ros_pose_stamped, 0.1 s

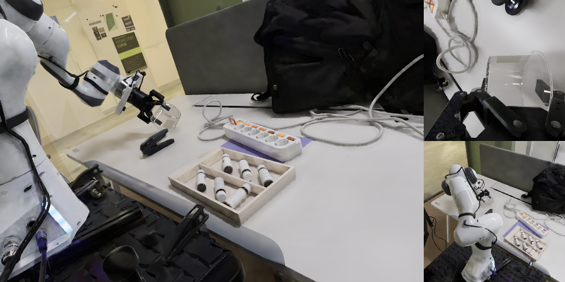R 557 385 70, 35 -56 -76, -40 64 -65, 78. Camera -19 -620 373, 56 73 -38, 68 -67 -29
pose: {position: {x: 0.5574, y: 0.3854, z: 0.0702}, orientation: {x: -0.258, y: 0.901, z: -0.336, w: 0.096}}
gripper: {position: 0.0782}

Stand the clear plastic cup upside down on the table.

pose: {position: {x: 0.5566, y: 0.3868, z: 0.0703}, orientation: {x: -0.262, y: 0.901, z: -0.334, w: 0.095}}
gripper: {position: 0.0786}
